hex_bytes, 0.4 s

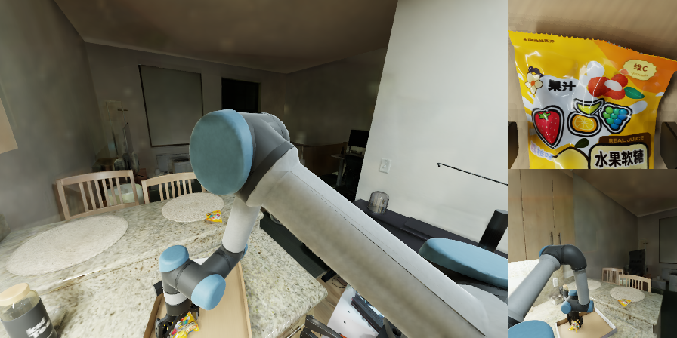R -216 673 392, -1 100 0, 69 1 73, 85. Camera 694, 1 29 96, 100 -3 0

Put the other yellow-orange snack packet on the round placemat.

8008008007ED7F37E71B2
